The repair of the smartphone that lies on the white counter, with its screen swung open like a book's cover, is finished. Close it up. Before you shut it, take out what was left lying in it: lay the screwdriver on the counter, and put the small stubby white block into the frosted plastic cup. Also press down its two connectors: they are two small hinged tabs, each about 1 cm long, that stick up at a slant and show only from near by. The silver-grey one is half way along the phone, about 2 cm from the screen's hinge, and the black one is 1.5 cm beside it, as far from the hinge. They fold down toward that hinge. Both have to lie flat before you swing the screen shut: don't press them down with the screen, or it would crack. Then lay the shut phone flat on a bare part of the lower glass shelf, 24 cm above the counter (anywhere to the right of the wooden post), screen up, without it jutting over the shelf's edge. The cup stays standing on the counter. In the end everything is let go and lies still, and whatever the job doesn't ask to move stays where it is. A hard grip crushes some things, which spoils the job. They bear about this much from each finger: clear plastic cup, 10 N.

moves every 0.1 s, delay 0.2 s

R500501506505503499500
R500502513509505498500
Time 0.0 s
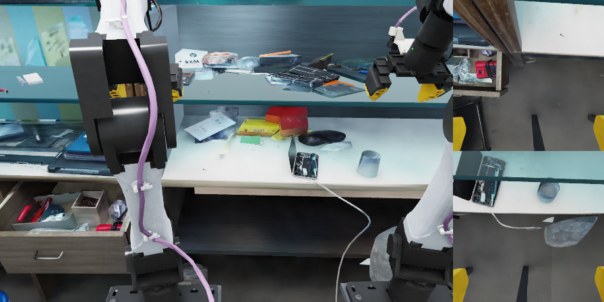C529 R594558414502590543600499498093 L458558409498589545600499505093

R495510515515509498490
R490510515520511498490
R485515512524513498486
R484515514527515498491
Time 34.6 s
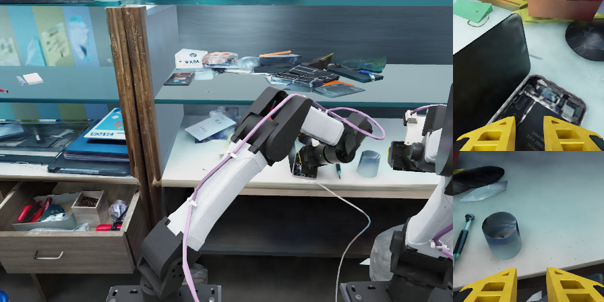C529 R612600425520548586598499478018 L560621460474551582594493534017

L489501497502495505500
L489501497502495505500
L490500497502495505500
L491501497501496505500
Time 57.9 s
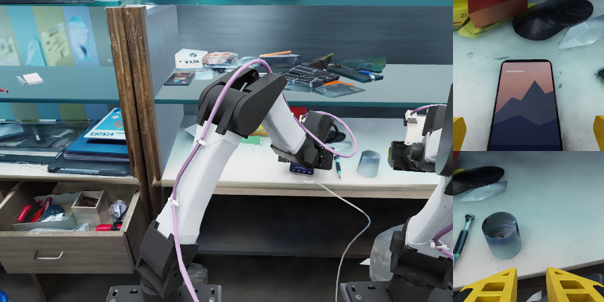C529 R612600425520548586598498478018 L557618455521549585597500476093

L499504499
L499504499
L499504499
L499504499
L499504500
L502508507499501501500
L504514515498503501500
L505519522
L502527526499501502500
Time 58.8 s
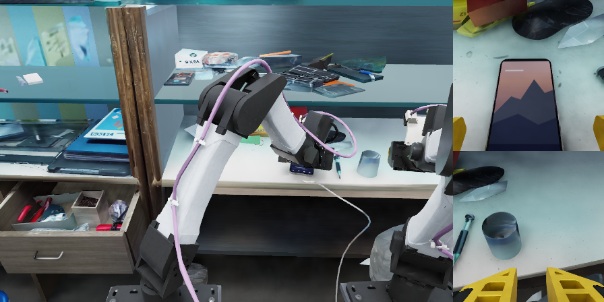C529 R612600425520548586598498478018 L558618455522549584597499475093

L497535518498500504500
L496536509498500504500
L498525505499501503500
L500514506
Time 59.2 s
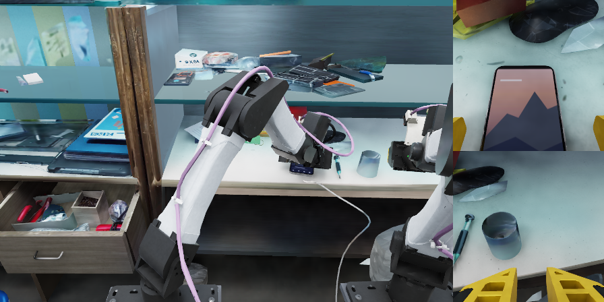C529 R612600425520548586598498478018 L559623461522550583597498475093

L500510506
L499509506
L499509506
L499509506
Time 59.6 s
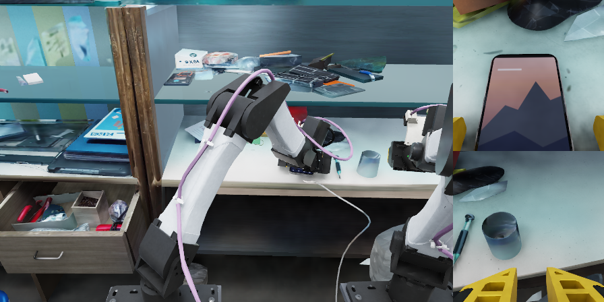C529 R612600425520548586598498478018 L559625460522552582597499475093

L499508506
L499504505
L499502503
L499502501
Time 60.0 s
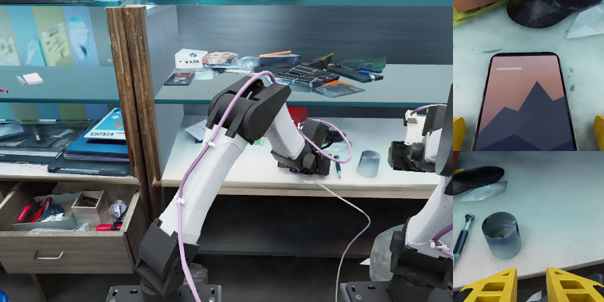C529 R612600425520548586598498478018 L559627461522551583597499474093

L500503500
L499503499
L499503499
L499503499
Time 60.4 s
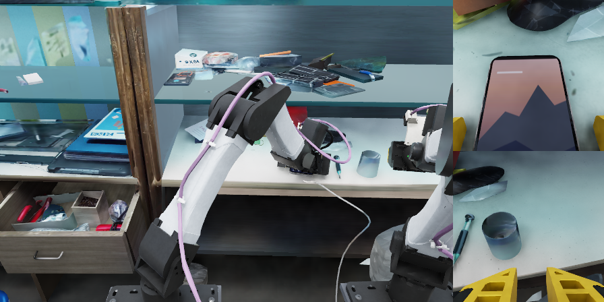C529 R612600425520548586598498478018 L559627462523550583597500474093

L499503499
L499502499
L499503499
L499503499
L499502499499499501494
L499502499499499501494
L499502499500499501488
L498502499500499501488
L498502499499499501488
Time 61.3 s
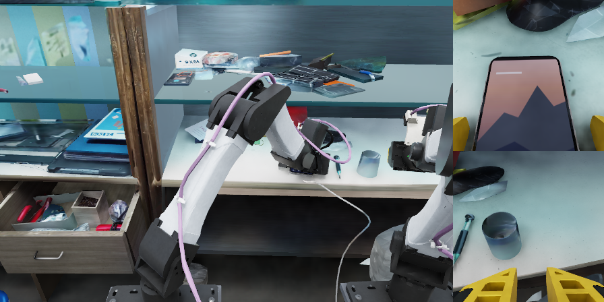C529 R612600425520548586598498478018 L559627462523550583597499474086

L498502499499499501488
L498502499499499501488
L498502499500499501488
L498502499499499501494
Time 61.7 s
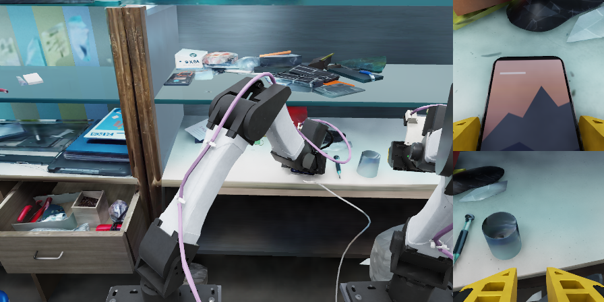C529 R612600425520548586598498478018 L559627462523550583597499474070

L498502499499499501494
L497495497498499502494
L495487496497499503504
L491471490499498502500
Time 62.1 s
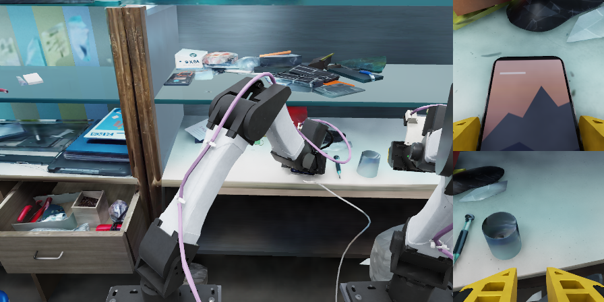C529 R612600425520548586598498478018 L559627462523550583597499474070

L486456482500496501500
L475452461502494499500
L467447446505493496500
L465447435507493494500
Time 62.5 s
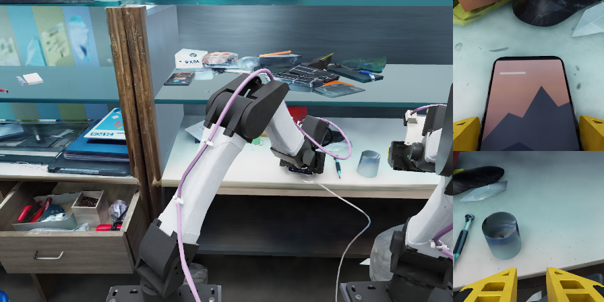C529 R612600425520548586598498478018 L555626459519555582597502476070

L469446433508493493500
L469446435509492492500
L466448436509492493500
L460447439508492495500
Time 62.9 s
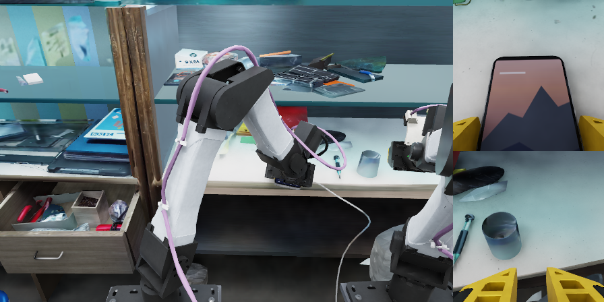C529 R612600425520548586598498478018 L541622436511560579598509480070

L455447441506492497500
L455436455505493497500
L455429467504494498500
L458422483504494497500
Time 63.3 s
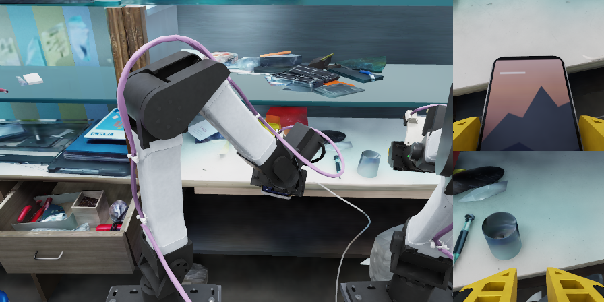C529 R612600425520548586598498478018 L529611415507560580598511483070

L461418492503495498500
L467409501505496495500
L468404504506497493500
L474406515507500491500
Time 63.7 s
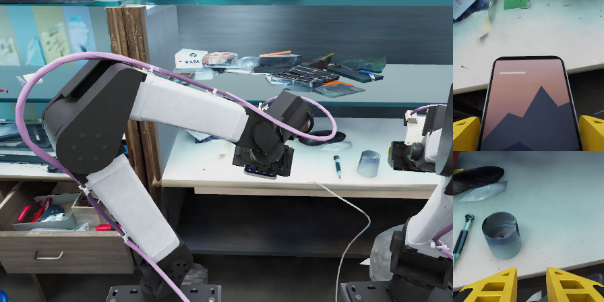C529 R612600425520548586598498478018 L518591409503559580599511487070

L480409525508502489500
L490429546510503489500
L501448561511504490500
L510472570509505493500
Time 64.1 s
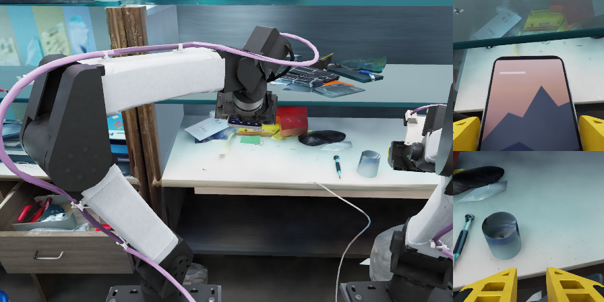C529 R612600425520548586598498478018 L508566416501556583600506495070

L515477573510506492500
L516469574513506490500
L514469574513506491500
L513472569513505492500
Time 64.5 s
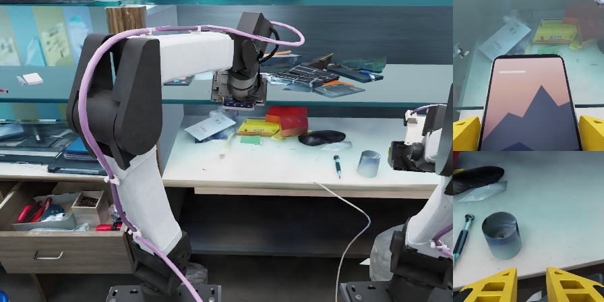C529 R612600425520548586598498478018 L506567437498559581600506498070

L513475564513505493500
L511480545512505493500
L509487531511504494500
L507494517509504496500
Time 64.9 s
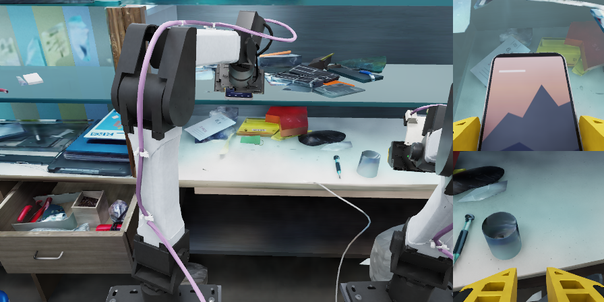C529 R612600425520548586598498478018 L507568458499557582600503499070

L507501511507504497500
L506501508506503497500
L505501506504503498500
L504502504503503498500
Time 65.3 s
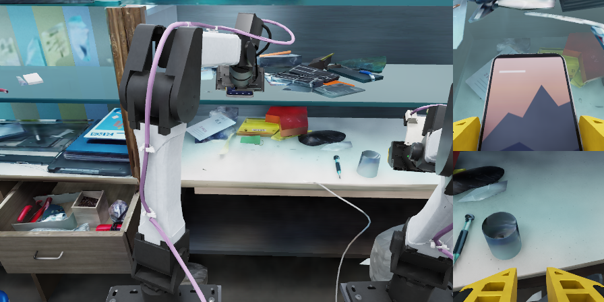C529 R612600425520548586598498478018 L508568463500554584600502499070

L504502504503503498500
L504502504503503498500
L504502504503503498500
L503502503502503499500
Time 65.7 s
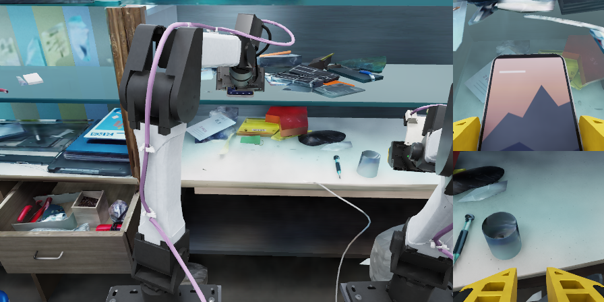C529 R612600425520548586598498478018 L508568464501552585600501499070

L503502501
L502502500
L501502499
L501501498
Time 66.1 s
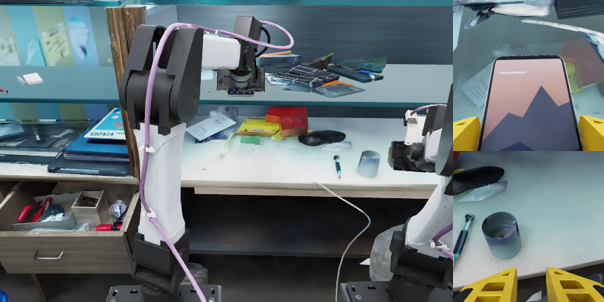C529 R612600425520548586598498478018 L509568465503550587600499497070

L500501498
L500501498
L500501498
L500501498
L500501498
hold
L500501498
L500501498499500500524
L500501498499500500524
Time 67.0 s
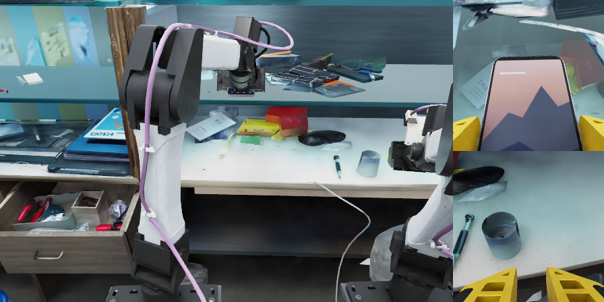C529 R612600425520548586598498478018 L509568465503550587600499496070

L500500498499500500516
L501500498
L501500498
L501501498
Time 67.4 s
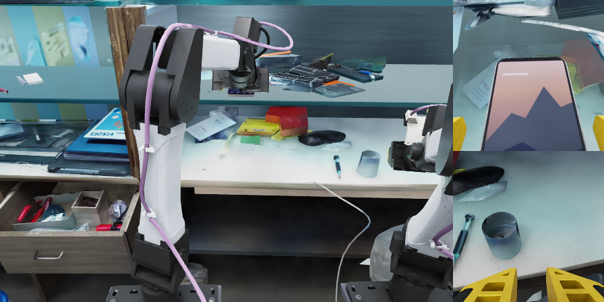C529 R612600425520548586598498478018 L509568465503550587600500497092

L499494493497500500500
L497488487496499501500
L495479468496498501500
L493471451498497500500
L493467435
L493465430504497498500
L494463446508497496500
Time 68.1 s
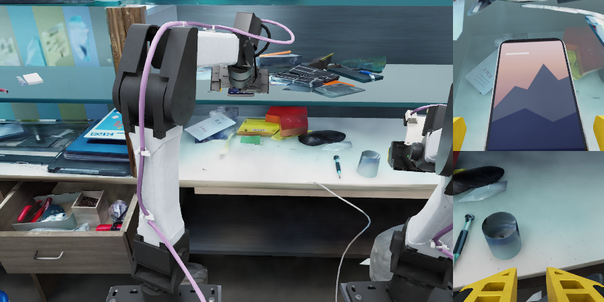C529 R612600425520548586598498478018 L508567456502556583600503495093

L495465461510496495500
L495472482509495496500
L495478493508495496500
L494480500507494496500
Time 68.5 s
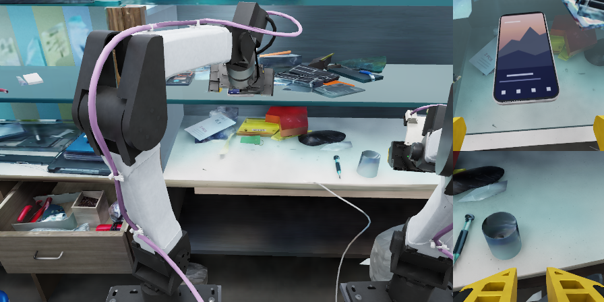C529 R612600425520548586598498478018 L508562438505556582600503492093

L494479501508494496500
L495477501508495495500
L495477502509495495500
L496477502508496495500
